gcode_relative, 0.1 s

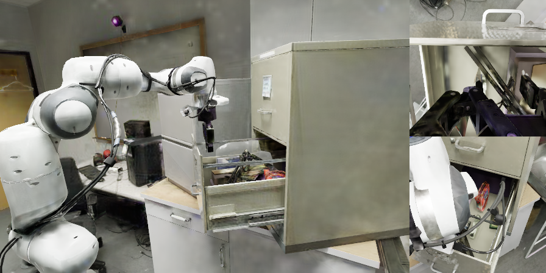R 541 -124 408, 1 -3 -100, 75 66 -1, 50. Camera -170 -598 659, 80 55 -23, 56 -83 -5

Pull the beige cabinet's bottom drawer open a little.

G91 G1 X0.7 Y-0.2 Z0.1 A0.0 B0.0 C0.0 S50.2
